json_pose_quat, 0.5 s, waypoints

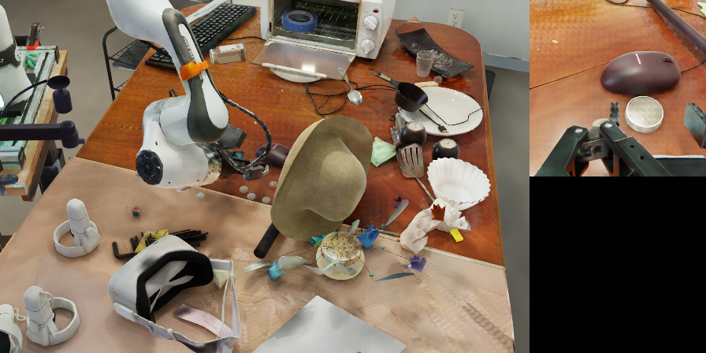R 602 -214 48, 59 64 -50, 73 -68 0, 64. Camera 560 -1400 1009, 5 76 -65, 100 -6 0
{"arm": {"position": [0.602, -0.214, 0.048], "rotation": [0.200, -0.793, -0.346, -0.460], "gripper": 0.064}}

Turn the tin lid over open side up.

{"arm": {"position": [0.605, -0.210, 0.041], "rotation": [0.199, -0.794, -0.347, -0.457]}}
